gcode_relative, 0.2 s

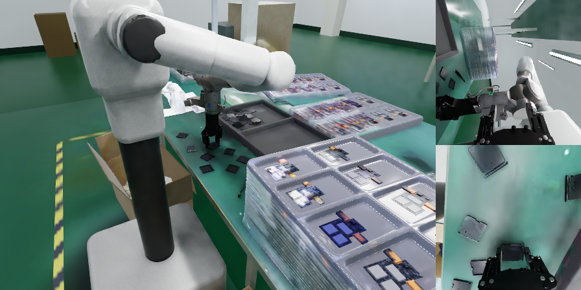R 263 10 17, 0 0 -100, 96 27 0, 42. L 320 106 233, 1 -100 8, 0 8 100, 55. Camera -110 -780 545, 38 76 -52, 89 -45 -1

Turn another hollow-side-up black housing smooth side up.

T1 G91 G1 X-0.1 Y-0.6 Z3.5 A-0.1 B0.1 C0.0 S56.4
T2 G91 G1 X0.0 Y0.0 Z0.0 A0.0 B0.0 C0.0 S54.9
